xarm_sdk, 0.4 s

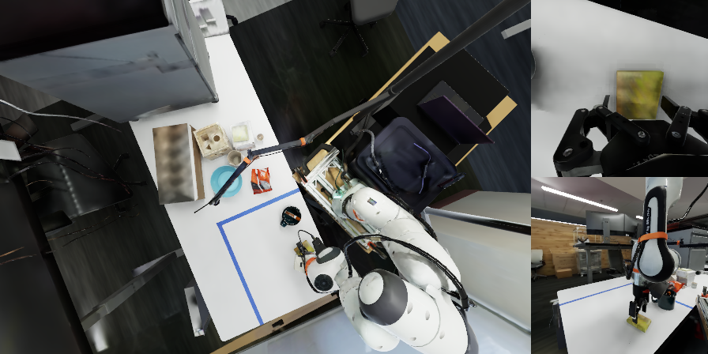R -45 331 25, 1 1 -100, -99 12 -1, 88. Camera 377 223 1081, 3 -2 -100, -70 -71 0
arm.set_servo_cartesian([-44.6, 331.5, 24.5, -179.6, 0.5, -97.1])
arm.set_gripper_position(850)

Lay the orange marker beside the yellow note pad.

arm.set_servo_cartesian([3.2, 314.1, 69.0, -181.8, -4.1, -110.0])
arm.set_gripper_position(807)
